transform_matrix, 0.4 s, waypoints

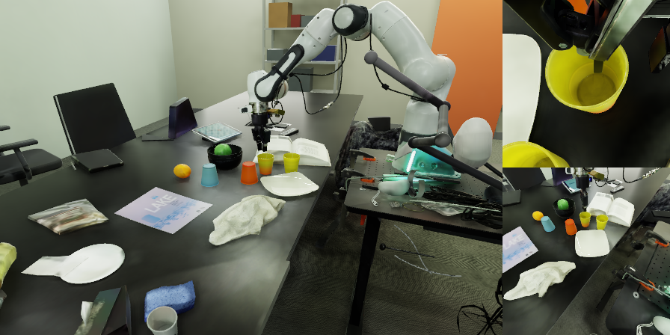R 626 -82 107, -12 9 -99, 76 -63 -15, 39. Camera 98 1264 614, 37 -85 -38, -92 -39 -1
matrix: 0.633 0.764 -0.125 0.626 0.774 -0.626 0.090 -0.082 -0.010 -0.153 -0.988 0.107; gripper: 0.039

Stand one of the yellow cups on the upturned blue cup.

matrix: 0.633 0.767 -0.108 0.627 0.774 -0.628 0.080 -0.080 -0.006 -0.134 -0.991 0.075; gripper: 0.028
